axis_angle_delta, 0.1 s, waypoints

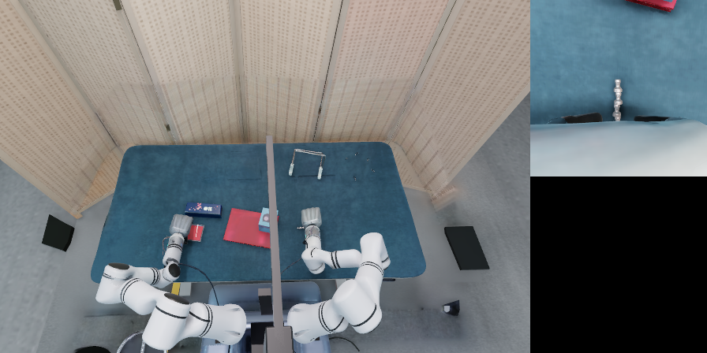R 412 -205 32, 0 18 -98, 100 3 0, 35, tips -16 94 116, -35 127 136, -34 87 88, -48 86 75, -63 84 62. L 402 325 11, -2 -17 -99, 99 -16 0, 87, tips 12 81 130, 28 158 138, 35 91 91, 42 91 65, 60 93 55. Camera -105 12 1300, 52 -3 -85, -3 -100 1

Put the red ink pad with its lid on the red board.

right position: 0.0 0.0 0.0; rotation: 0.33 -0.94 0.03 0.9; gripper: 3.2; thumb: 0.0 -0.1 0.1; index: 0.0 0.1 0.0
left position: 0.0 0.0 0.0; rotation: -0.15 0.97 0.17 0.4; gripper: 8.8; thumb: 0.0 0.1 -0.1; index: 0.0 -0.1 0.0
